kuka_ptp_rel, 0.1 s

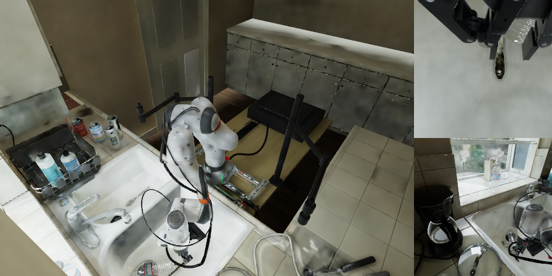R joints 9 26 11 -136 -17 160 41, 454 199 -180, -1 1 -100, -10 -100 -1, 35. Camera 741 616 1001, -56 -51 -66, -67 74 0

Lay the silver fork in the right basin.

PTP_REL {A1 -0.07, A2 0.03, A3 0.06, A4 0.04, A5 -0.08, A6 -0.03, A7 0.06}
GRIP(35.2)
